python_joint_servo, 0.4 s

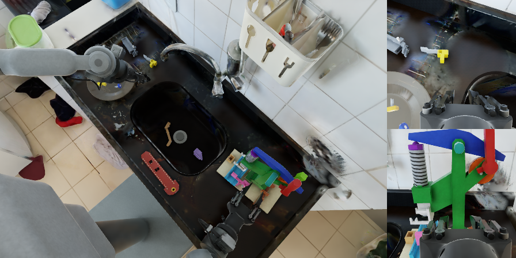R joints 2 17 -87 123 67 25 52, 495 -244 285, 94 10 -34, 10 -99 0, 44. L joints 10 -18 40 -103 -123 24 -51, 512 374 225, 49 7 -87, 33 -94 11, 29. Camera 293 -157 1080, 23 25 -94, 73 -68 0
right.servo_j([0.039, 0.295, -1.514, 2.153, 1.175, 0.433, 0.908])
right.gripper.move(0.044)
left.servo_j([0.178, -0.309, 0.705, -1.796, -2.139, 0.414, -0.892])
left.gripper.move(0.029)

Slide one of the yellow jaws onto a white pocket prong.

right.gripper.move(0.045)
left.servo_j([0.162, -0.349, 0.714, -1.696, -2.088, 0.453, -0.896])
left.gripper.move(0.030)
